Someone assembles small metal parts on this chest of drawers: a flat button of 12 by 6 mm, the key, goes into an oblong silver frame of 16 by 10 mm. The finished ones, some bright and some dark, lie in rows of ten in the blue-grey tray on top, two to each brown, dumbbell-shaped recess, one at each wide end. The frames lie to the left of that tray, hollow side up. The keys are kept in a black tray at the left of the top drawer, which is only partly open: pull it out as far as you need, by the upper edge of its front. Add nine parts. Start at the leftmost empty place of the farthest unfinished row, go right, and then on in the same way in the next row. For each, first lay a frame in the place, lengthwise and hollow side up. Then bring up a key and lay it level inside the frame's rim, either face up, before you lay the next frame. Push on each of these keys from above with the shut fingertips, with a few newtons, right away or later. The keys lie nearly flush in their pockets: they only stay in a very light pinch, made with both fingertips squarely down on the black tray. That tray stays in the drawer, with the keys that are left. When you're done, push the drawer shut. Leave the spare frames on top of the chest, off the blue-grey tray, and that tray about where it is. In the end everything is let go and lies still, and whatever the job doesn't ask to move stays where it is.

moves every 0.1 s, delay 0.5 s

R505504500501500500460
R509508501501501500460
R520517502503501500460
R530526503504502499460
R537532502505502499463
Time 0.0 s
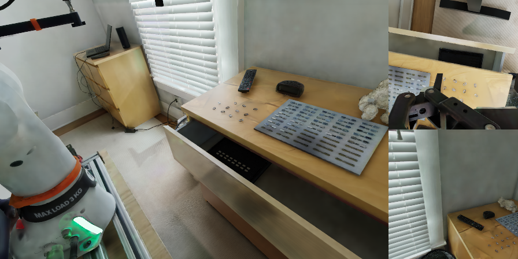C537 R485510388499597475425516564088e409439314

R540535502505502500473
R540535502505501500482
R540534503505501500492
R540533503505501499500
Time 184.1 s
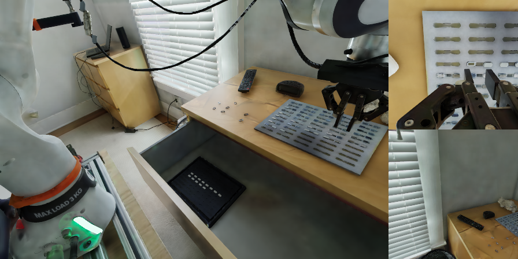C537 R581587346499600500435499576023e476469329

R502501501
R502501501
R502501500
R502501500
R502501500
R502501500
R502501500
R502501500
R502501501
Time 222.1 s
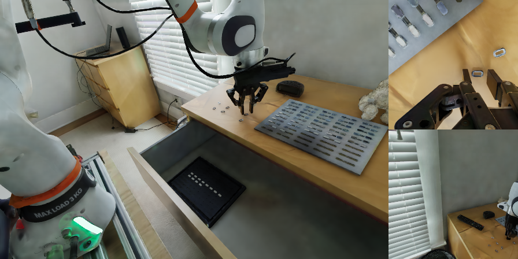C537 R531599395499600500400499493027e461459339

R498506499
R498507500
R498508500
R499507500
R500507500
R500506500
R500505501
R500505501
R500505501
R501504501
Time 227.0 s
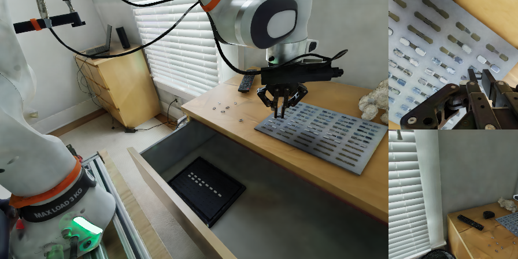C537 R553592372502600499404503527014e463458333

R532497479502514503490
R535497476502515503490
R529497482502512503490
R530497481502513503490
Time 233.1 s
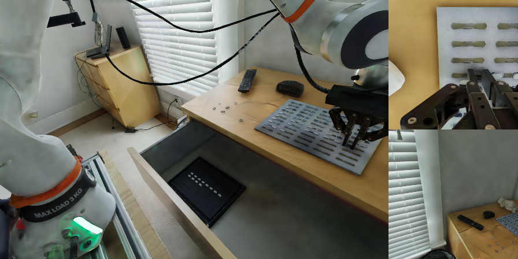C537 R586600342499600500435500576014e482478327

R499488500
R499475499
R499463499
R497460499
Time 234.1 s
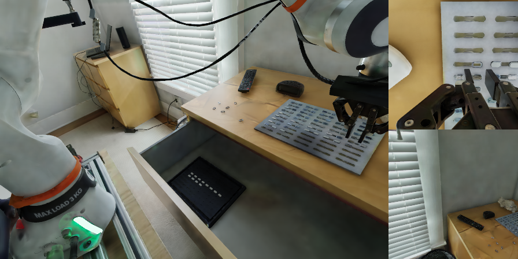C537 R588592342502600501436500577023e481475327

R490495497499500503500
R492494497
R494494498
R496495498
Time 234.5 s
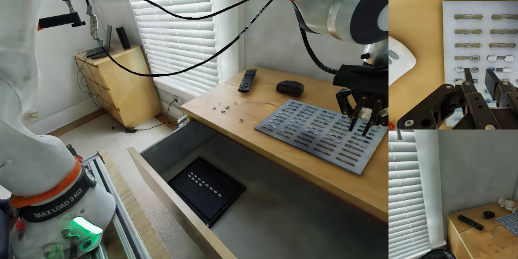C537 R588589342502600501436500576023e479473326

R498498498
R499500498
R500502498
R501502499
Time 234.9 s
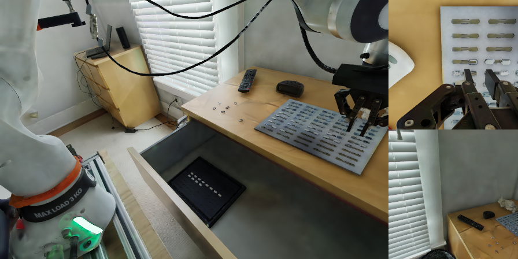C537 R586588342500600501436499576023e479472326

R502501499
R502501499
R502501500
R502501500
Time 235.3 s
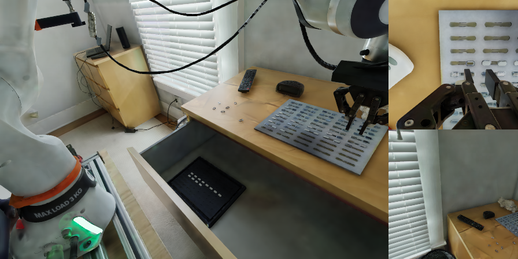C537 R585587342499600501436499577023e478471326

R502501500
R502501501
R502500501
R502501501
R502501501
R502501501
R502500501
R502500501
R496501501500500499495
R490501502500500499495
R477501503
R463500503
R452497503
R444495503
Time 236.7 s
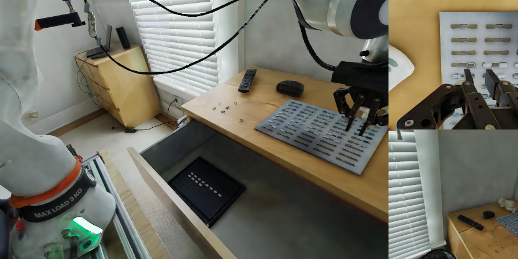C537 R585588341499600500435499576022e478471326

R443493503500500499500
R441493502
R440494502
R439494502
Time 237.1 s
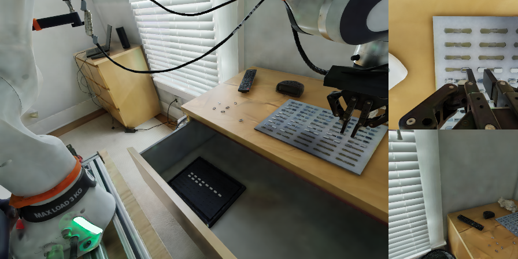C537 R580590343499600501435499576018e475468326

R453494502
R454494502
R453494503
R448495503
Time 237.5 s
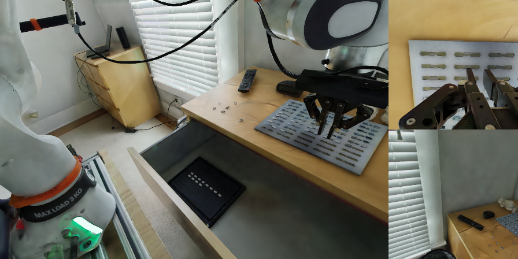C537 R566590344499600500433499575018e468460326

R459495503
R457494503
R455494504
R449494504
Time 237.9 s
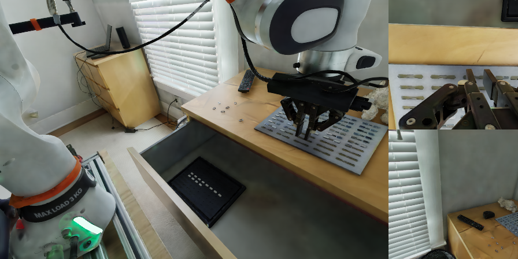C537 R554589345499600500433499575018e461454326

R460494504
R458494504500501498500
R456494503
R451496504
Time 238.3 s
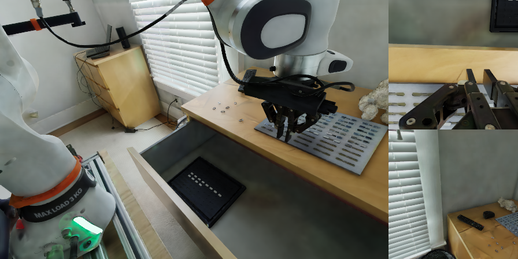C537 R542590346499600500433499575018e454450325

R461495503
R461499503
R460504503
R455509504501501498500
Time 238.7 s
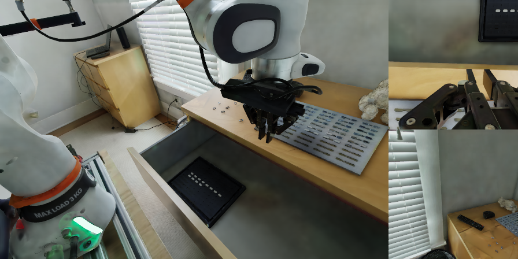C537 R532590347499600500433499574018e448447324

R455518505
R458525505
R463529505
R472536504500501498500
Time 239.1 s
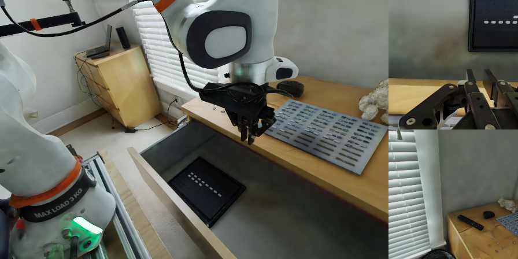C537 R519591348499600500433500574018e441444323

R480542504
R485548504
R490552504
R493555504
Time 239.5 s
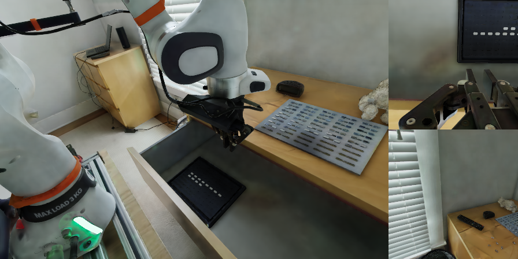C537 R507598349500600500432500573018e441444324

R495556504
R500542504
R503542504500501499500
R505544505
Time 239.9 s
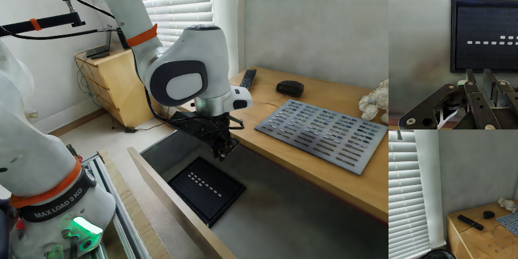C537 R501609350501600500431501573018e448448328

R504549504
R503540504
R504543503
R506544503
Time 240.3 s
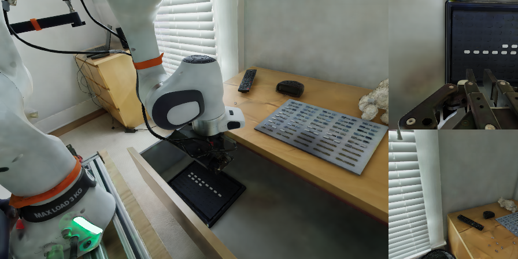C537 R497622350501600500431500573018e460456334

R506545503
R506538503
R506535503
R506530503
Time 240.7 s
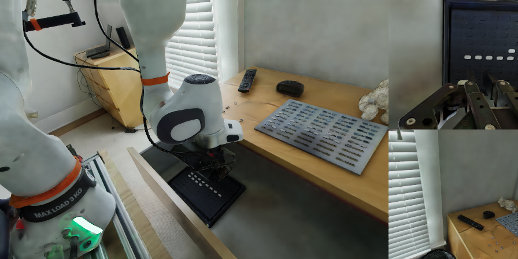C537 R496633350501600500431500572018e468465339

R506527503
R506523502
R505520502
R505516502
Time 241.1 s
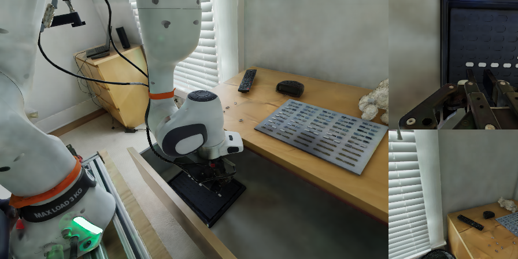C537 R496643350501600500431500572018e475474342

R505514502
R505514502
R504514502
R504514502
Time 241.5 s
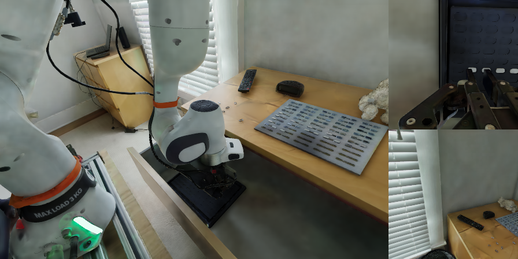C537 R497649351501600500431500572018e478480344

R504512502
R504509502
R504507502
R504505502
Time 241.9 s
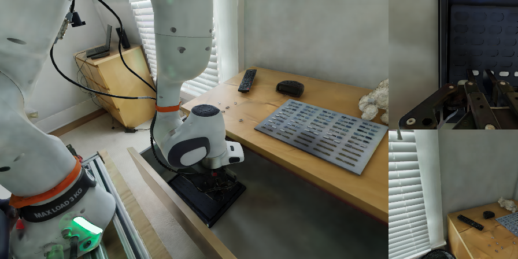C537 R497652351501600500431500572018e480484345

R503504502
R503503501
R502503501
R501502500
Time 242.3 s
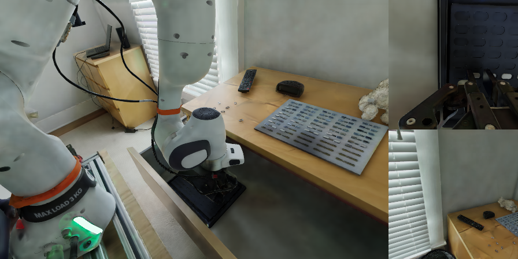C537 R497654351501600500431500572018e481486345

hold
hold
hold
hold
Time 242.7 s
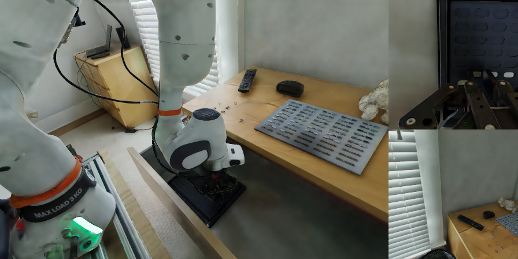C537 R498655351502600500432501573018e481487346

hold
R500500500
R500502501
R500504501
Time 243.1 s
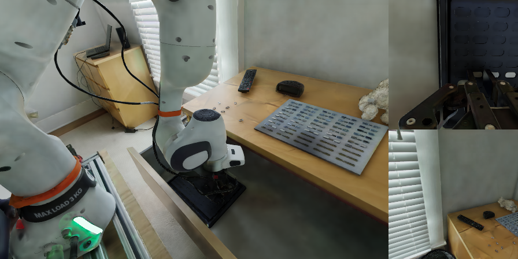C537 R498655351502600500432501573018e481487346

R500506501
R500505500
R500504501
R500503501
R500502501
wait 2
R500501500500500500494
R500501500500500500494
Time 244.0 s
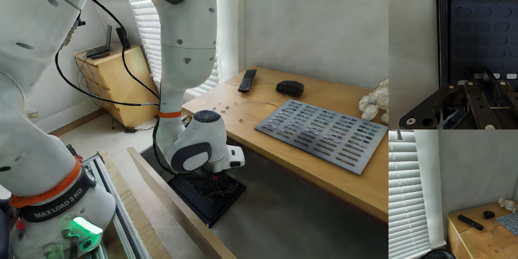C537 R498656351502600500432501573018e482488346

R500501500500500500495
hold
R500500499
R500498499
R500496499
R500494499
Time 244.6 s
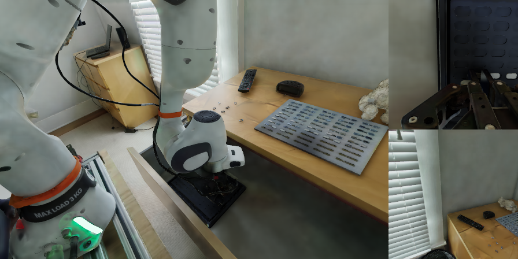C537 R498656351502600500432501573012e481488346

R500493499
R500491499
R500489499
R500488499
R500481499
R500474499
R499462499
R496453497
R493452496
R491455494499500503500
R490465494499500503500
R490475493499500503500
R489482493499500503500
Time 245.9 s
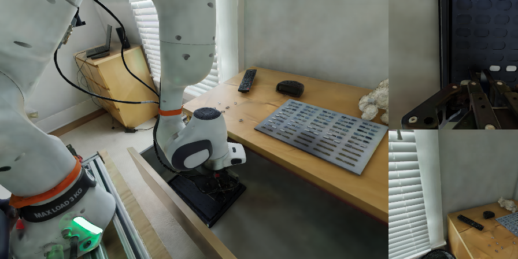C537 R500652352504600501432502573012e480484346

R490487493499500504500
R491488493499500503500
R492488494499500503500
R494488495
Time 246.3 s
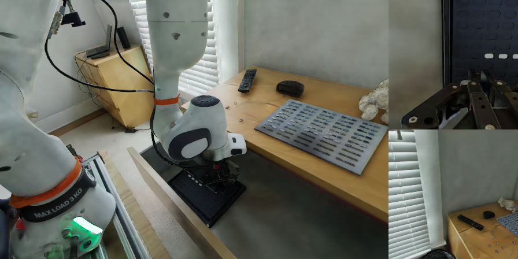C537 R501644353505600502432502573012e476477344

R496490497
R498494499
R499498500
hold
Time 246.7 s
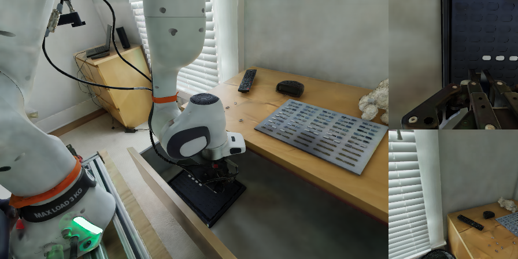C537 R499643352503600501432501573012e476476343

R499503502
R500503502
R501503501
R501503500
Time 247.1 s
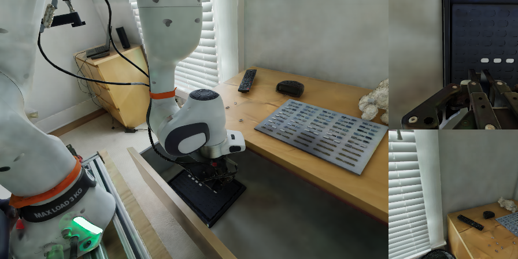C537 R498640351502600500432501574012e474472341

R501503500
R501503500
R501503500
R501503500
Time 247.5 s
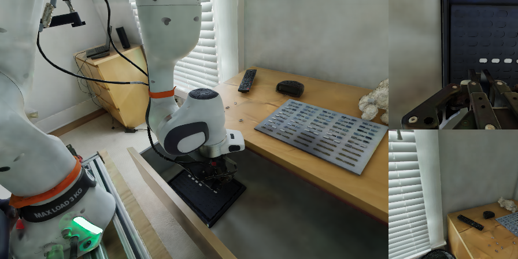C537 R498640351502600501432501573012e474472341

R502503500
R502503501
R503502501
R503501501
R503501501
R502500501
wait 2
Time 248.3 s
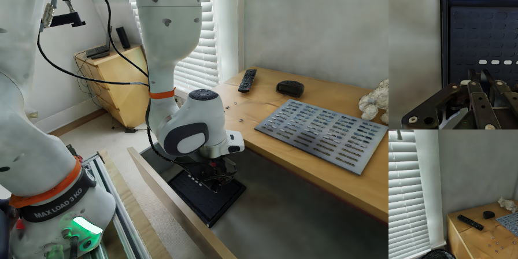C537 R497640351501600501432500573012e474472341

hold
hold
R500494500
R500488500
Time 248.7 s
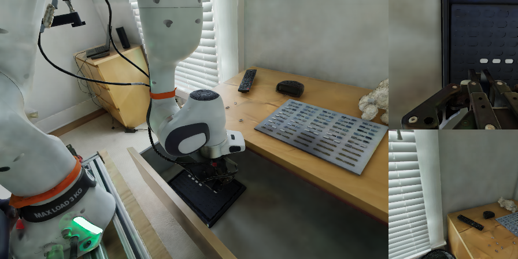C537 R498641351501600501432500573012e474472341

R500474500
R501460499
R501441498
R499427495
R498415493499501502500
R497409491
R493430491
R496431489
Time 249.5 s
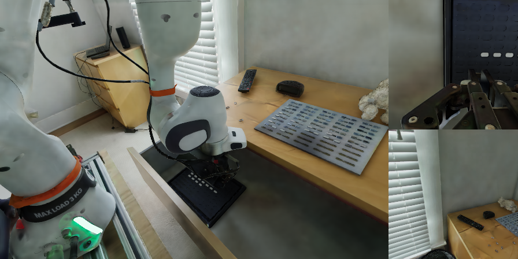C537 R501636352503600501432501573012e470467339

R498433489
R514434489
R528435490499501502500
R537450491
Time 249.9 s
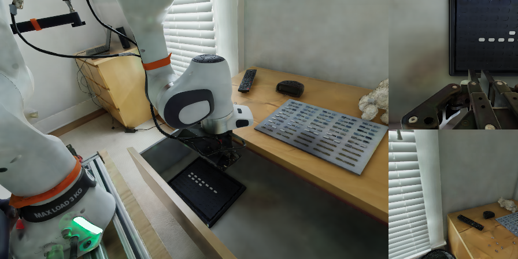C537 R504618352503600502432501574012e458455332

R542466493
R543481494499502503500
R529492496499501503500
R531500497499501503500
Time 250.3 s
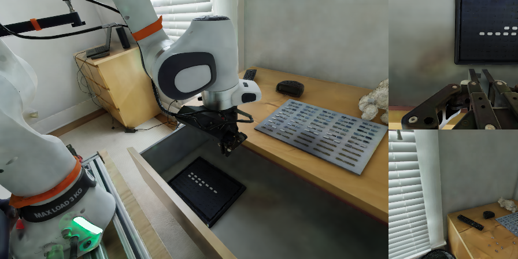C537 R510598350503600501432501574012e443445324

R535504497500501503500
R542504496500501504500
R533504496499501504500
R536503497499501504500
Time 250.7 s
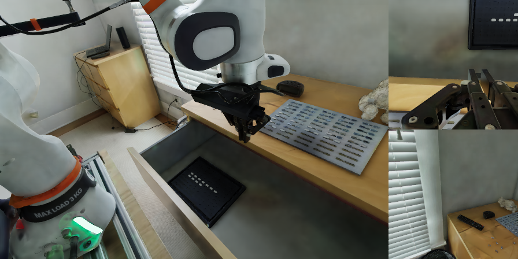C537 R523588348504600501433502574012e440443322

R538503498499501503500
R544502498500501503500
R534502498500501503500
R535503497500501503500
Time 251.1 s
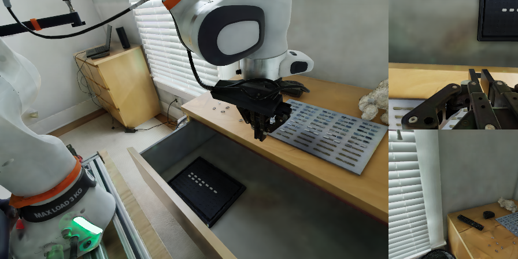C537 R532588347503600501433502574012e446446322

R538503497499501503500
R544502497499501503500
R534502499499501503500
R536502498500500503500
